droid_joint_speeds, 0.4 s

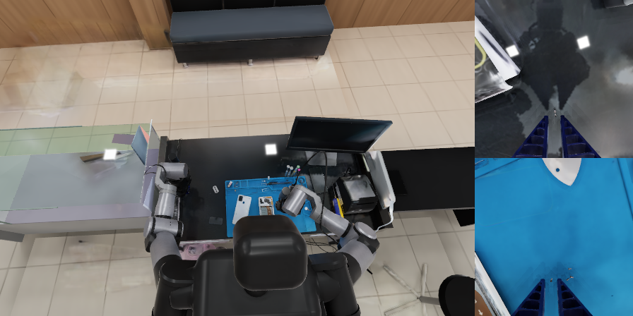R joints -30 -48 41 -113 -43 89 -16, 303 -216 21, 13 -5 -99, -34 -94 0, 14. L joints -47 31 -9 -55 36 91 15, 444 300 17, 0 0 -100, 94 -34 0, 14. Camera 30 36 1225, 45 -1 -89, -5 -100 -1

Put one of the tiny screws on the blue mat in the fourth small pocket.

[-0.03, -0.03, 0.09, 0.01, 0.00, -0.07, 0.06, 0.87, 0.00, -0.02, -0.01, 0.01, -0.01, -0.02, -0.01, 0.87]
